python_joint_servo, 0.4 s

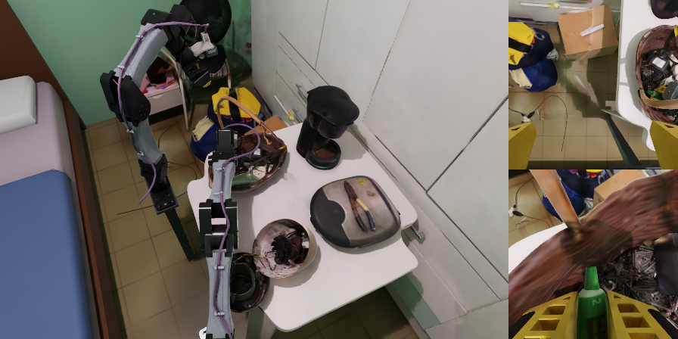R joints 65 152 135 -33 4 -1, 288 284 50, 34 56 -76, 89 -45 6, 18. L joints 41 91 108 -87 18 36, 274 483 299, 46 -1 -89, 2 -100 2, 93. Camera 43 -401 959, 26 53 -81, 90 -44 0
right.servo_j([1.132, 2.656, 2.364, -0.572, 0.067, -0.014])
right.gripper.move(0.018)
left.servo_j([0.711, 1.583, 1.894, -1.517, 0.310, 0.628])
left.gripper.move(0.093)

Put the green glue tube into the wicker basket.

right.servo_j([1.132, 2.689, 2.442, -0.598, 0.086, -0.006])
right.gripper.move(0.014)
